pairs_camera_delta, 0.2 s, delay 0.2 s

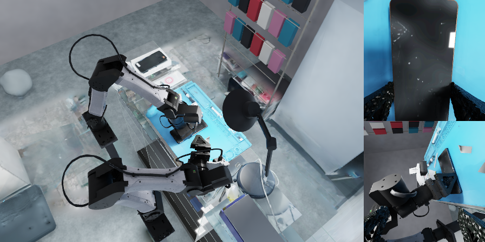R 54 94 977, -2 -63 78, -12 78 62, 93. L 13 42 1177, 23 38 90, 57 70 -43, 74. Camera 1038, 0 -53 -85

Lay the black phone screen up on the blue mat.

R: position x=+0 y=+0 z=+0 rotation rx=+0.0 ry=+0.0 rz=-0.1 grip=+1 | L: position x=-3 y=-2 z=+0 rotation rx=+0.3 ry=-1.2 rz=+0.7 grip=-17
